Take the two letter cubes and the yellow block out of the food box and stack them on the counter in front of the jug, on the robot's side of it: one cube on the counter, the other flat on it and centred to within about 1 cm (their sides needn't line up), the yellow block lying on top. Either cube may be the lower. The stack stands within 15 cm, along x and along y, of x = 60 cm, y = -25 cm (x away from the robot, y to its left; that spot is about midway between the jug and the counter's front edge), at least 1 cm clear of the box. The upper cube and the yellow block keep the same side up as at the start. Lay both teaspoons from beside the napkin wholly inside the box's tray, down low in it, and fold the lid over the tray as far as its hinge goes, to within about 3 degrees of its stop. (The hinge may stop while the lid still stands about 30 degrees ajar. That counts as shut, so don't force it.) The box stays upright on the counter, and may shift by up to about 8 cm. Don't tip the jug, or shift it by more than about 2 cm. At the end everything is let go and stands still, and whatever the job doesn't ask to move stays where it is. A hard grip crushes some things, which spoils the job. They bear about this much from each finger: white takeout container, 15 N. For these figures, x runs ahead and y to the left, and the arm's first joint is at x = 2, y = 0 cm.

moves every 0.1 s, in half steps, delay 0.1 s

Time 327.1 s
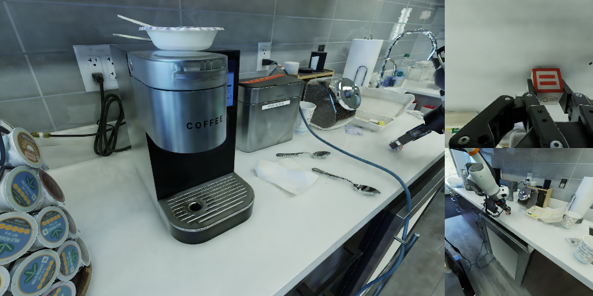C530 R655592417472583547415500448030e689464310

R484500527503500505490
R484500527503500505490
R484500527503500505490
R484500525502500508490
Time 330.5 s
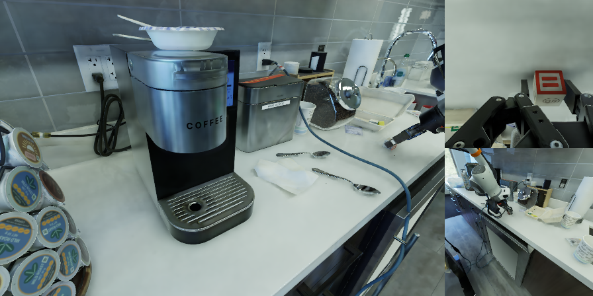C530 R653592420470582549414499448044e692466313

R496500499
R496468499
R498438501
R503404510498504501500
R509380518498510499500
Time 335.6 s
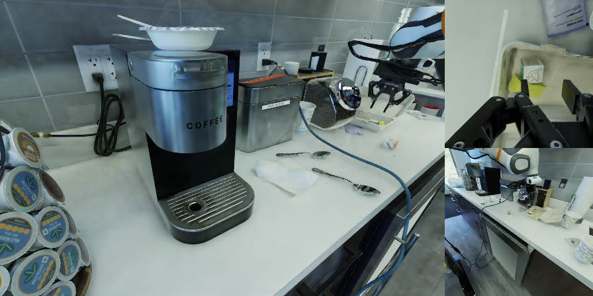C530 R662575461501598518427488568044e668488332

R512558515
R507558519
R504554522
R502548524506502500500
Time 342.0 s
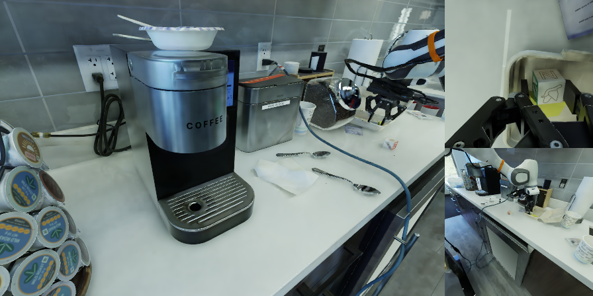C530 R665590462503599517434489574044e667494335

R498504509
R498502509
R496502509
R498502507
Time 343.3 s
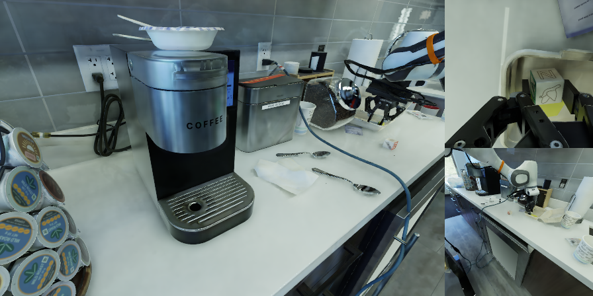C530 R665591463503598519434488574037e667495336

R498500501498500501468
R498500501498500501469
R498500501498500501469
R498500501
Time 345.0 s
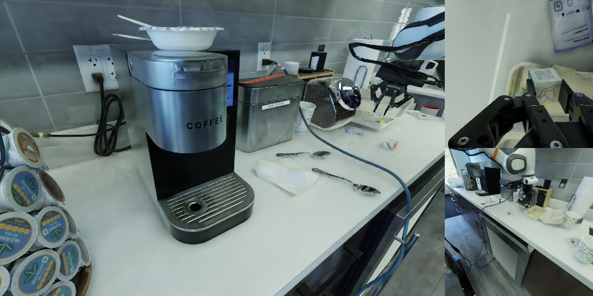C530 R660576454500599516424489564031e667482327

R484496374500460494490
R484494374500460494490
R487492379502462493490
R493492403503470495490
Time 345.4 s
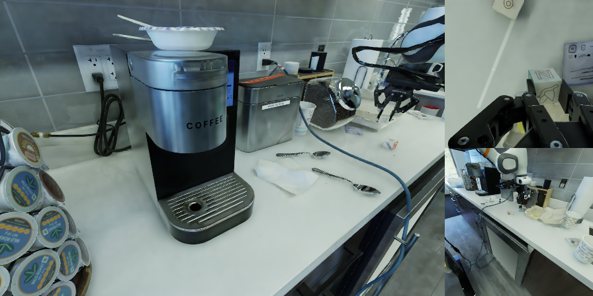C530 R656577441499599514414492551031e667473320

R496492412503472495490
R499492424503474495490
R501494432505476495490
R500494438505480495490
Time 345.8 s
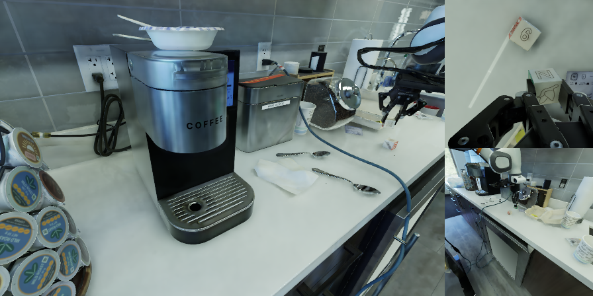C530 R654576432499599513409493542031e668467314

R500494444505482497490
R502494450505484497490
R503494454505484497490
R504494458505484497490
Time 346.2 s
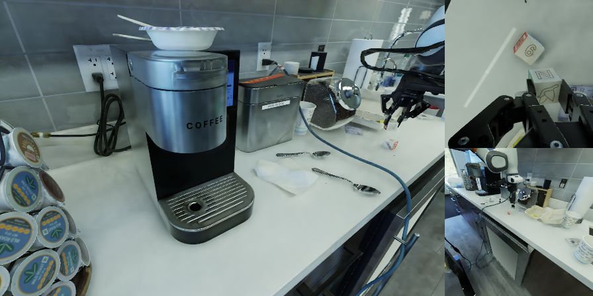C530 R653576427498599512407494537031e668465310

R504494458505484497490
R503494462507486496490
R504494468507488496490
R506494474507490496490
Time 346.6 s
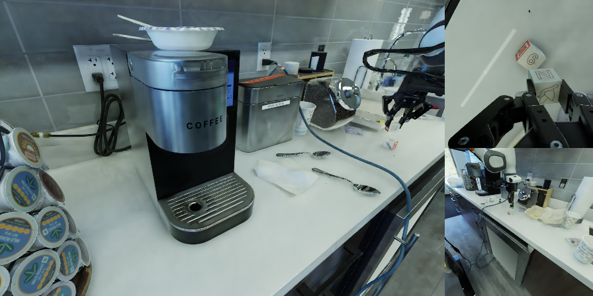C530 R652577424498599512406494533031e669463308

R509494477505492497490
R509494479505492497490
R510494481505492497490
R507496480503494497490
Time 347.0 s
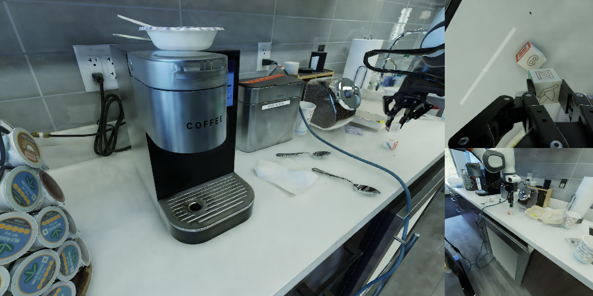C530 R652576423499599513405494532031e669462307

R507500480
R504504484
R504506491
R504506499
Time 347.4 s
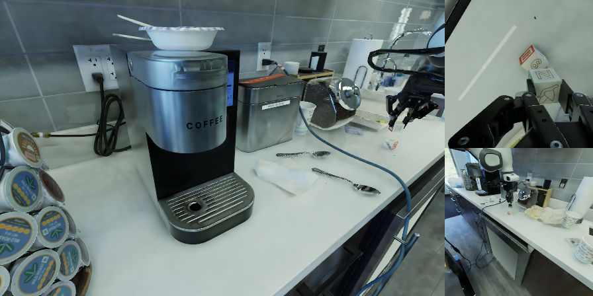C530 R653575421499599515405495529031e670461305

R503504503
R502502506
R500502506
R500502506
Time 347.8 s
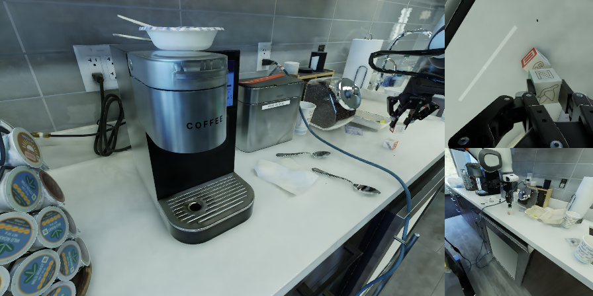C530 R653576420499599514405495529031e670461304

R500502506
R500502506
R500502506
R500502506
R498502507
R499514504
R499524502501500502490
R498530501
R499526498
R499524496
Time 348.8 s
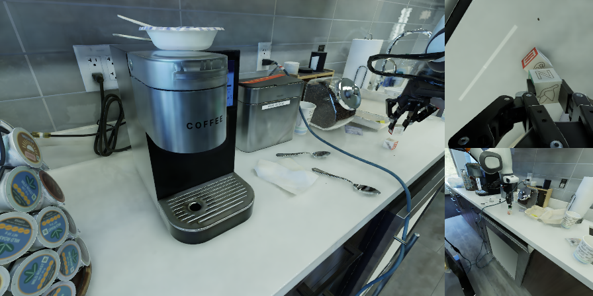C530 R653578421500599515404495529031e669461306

R498522494
R498520492
R498516492
R497516490
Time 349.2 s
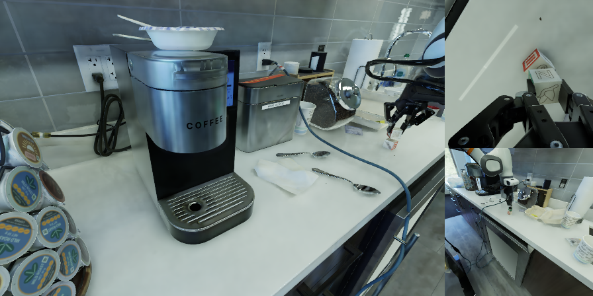C530 R653581421500599515404496529031e669462307

R497516490
R497514490
R497510490
R497506490
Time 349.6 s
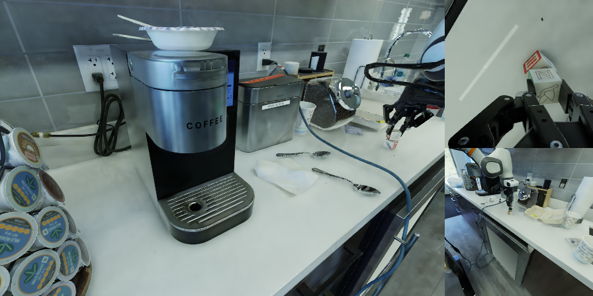C530 R653583421500599515404496529031e668463308

R497504490
R497502490
R497502490
R498500492
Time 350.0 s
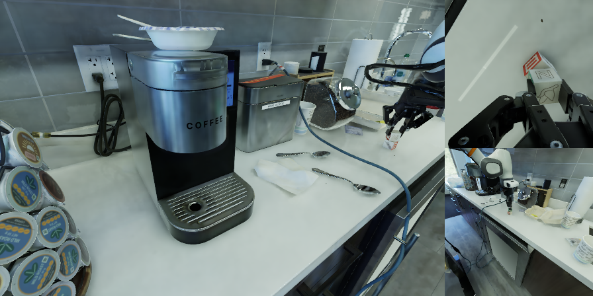C530 R653583421500599515404495529031e668463308

R500498492
R500498492
R500498492
R498498494
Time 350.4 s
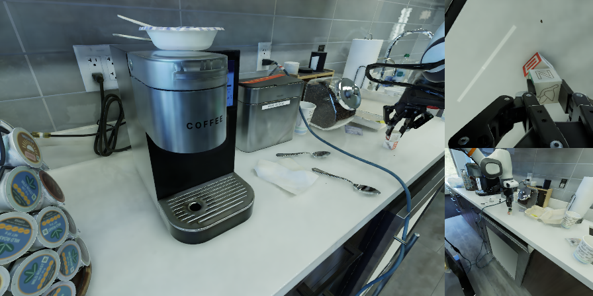C530 R653583421499599515405494529031e669463308

R499498496
hold
hold
hold
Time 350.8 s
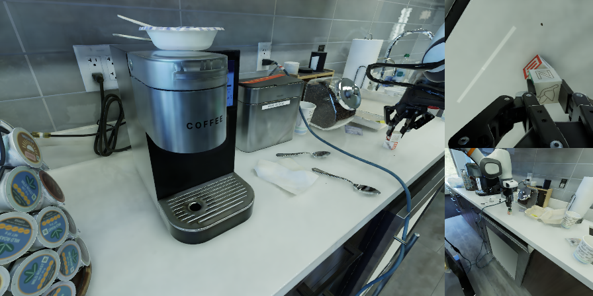C530 R653583420498599515405494529031e669463308

hold
R500498500500500500514
R500498500500500500513
R500498500500500500513
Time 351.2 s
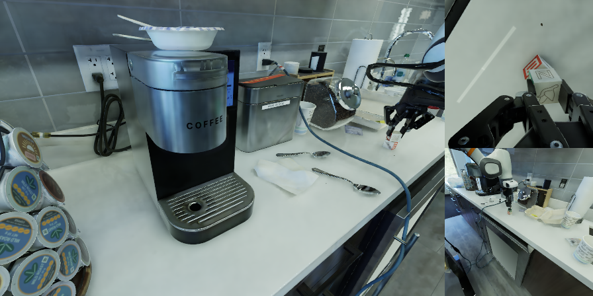C530 R653583420498599515405494529034e669463307

R500498500500500500508
hold
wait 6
R501472502
R501444504
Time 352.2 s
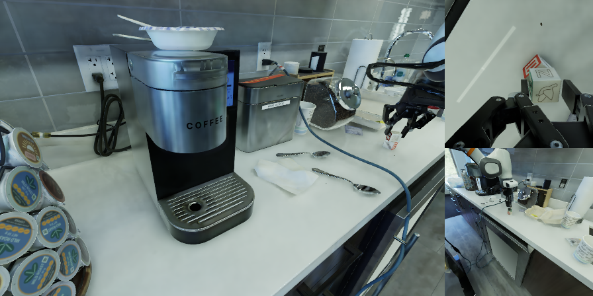C530 R653583420498599515405494529044e669462307

R513434528502490501500
R524432554504480501500
R527452555504480499500
R529480571504476499500
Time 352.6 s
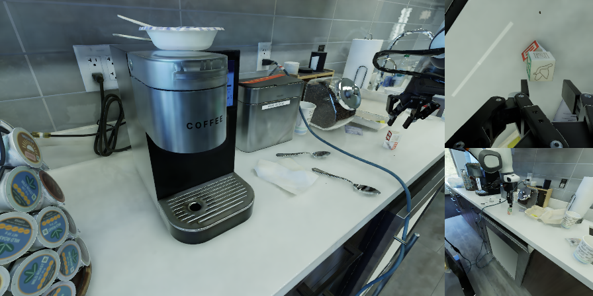C530 R655574423497598518403493524044e671461305

R527502582504472501500
R525514590504470501500
R531522604506468500500
R531526612506466500500
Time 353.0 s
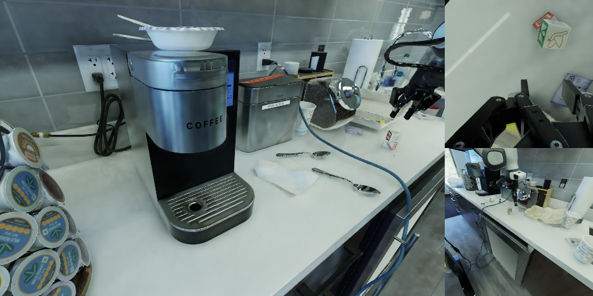C530 R660571431494598521401492510044e673463309

R529524610506466500500
R529524612506466500500
R527522613506466500500
R526522607506468500500
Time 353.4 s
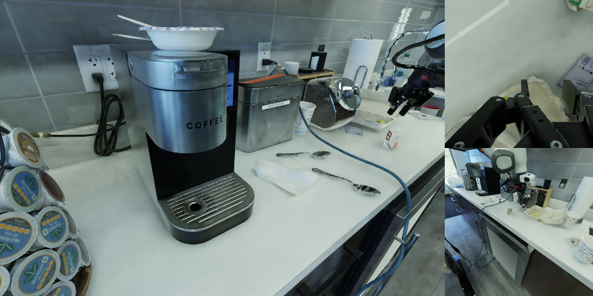C530 R666572444490597524401492492044e675469317

R516520585504476501500
R511522576502480501500
R507520566502482501500
R504518563502484501500
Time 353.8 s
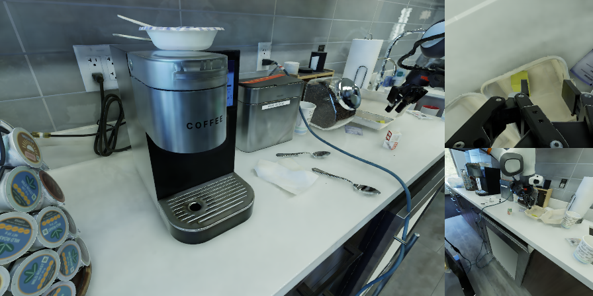C530 R670573454487596526402492480044e678475324

R504518557502486501500
R505518550501488502500
R503520543501488502500
R502518541501490502500
